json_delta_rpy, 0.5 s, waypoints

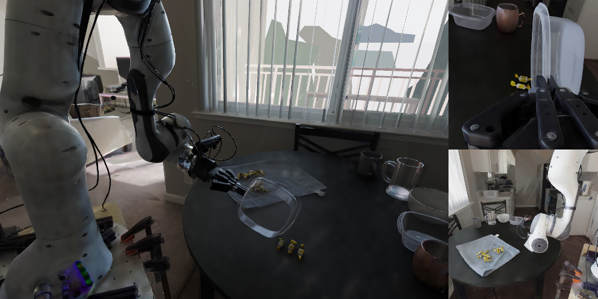R 447 -53 168, 48 -82 -30, -84 -53 13, 6. Camera 62 -544 570, 50 77 -39, 84 -54 1

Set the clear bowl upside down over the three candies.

{"arm": {"position": {"x": 25.8, "y": -53.9, "z": -17.1}, "rotation": {"roll": -17.9, "pitch": 41.2, "yaw": 15.6}, "grip": 0.00}}
